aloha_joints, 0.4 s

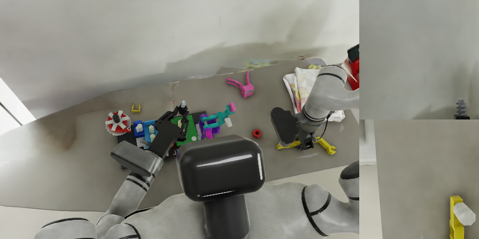R joints 28 62 -124 -113 -113 -89 140, 243 -350 17, 1 -16 -99, 100 0 1, 25. L joints 2 -94 155 114 102 -29 -120, 326 4 171, 77 -64 0, -64 -77 0, 22. Camera -61 85 870, 47 -9 -88, -20 -98 0
[0.043, -1.646, 2.707, 1.987, 1.778, -0.501, -2.096, 0.35, 0.484, 1.078, -2.164, -1.964, -1.974, -1.546, 2.440, 0.40]

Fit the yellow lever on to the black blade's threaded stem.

[0.043, -1.646, 2.707, 1.987, 1.778, -0.501, -2.096, 0.00, 0.494, 1.086, -2.170, -1.949, -1.968, -1.552, 2.437, 0.00]
